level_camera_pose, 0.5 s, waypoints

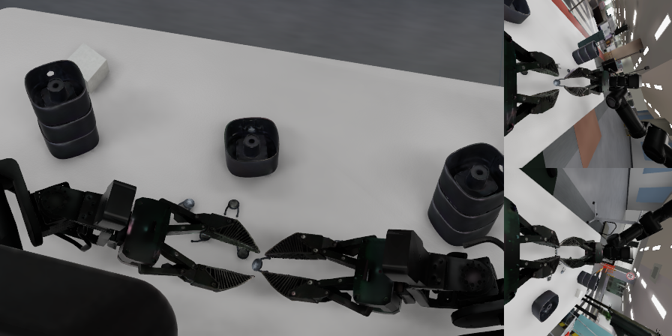R 26 864 442, -91 32 27, 20 -25 95, 20. L -4 876 451, 94 33 -12, -21 26 -94, 32. Camera 951, 0 83 56, 100 0 0
R507716361409532527520475595020 L499719363594533488479526406032

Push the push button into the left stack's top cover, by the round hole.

R507716361409531527520475595000 L496718364594533489479526406034
